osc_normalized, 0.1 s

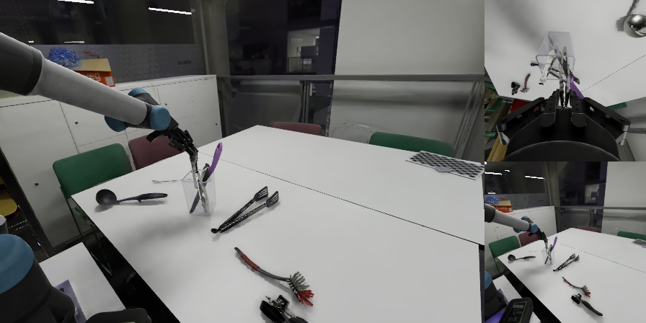R 581 149 261, 34 -55 -76, 85 52 0, 21. Camera 107 -584 587, 65 63 -41, 68 -73 -6

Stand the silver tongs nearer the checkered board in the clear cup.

[-0.003, 0.005, -0.054, 0.000, 0.000, 0.000, 1.00]
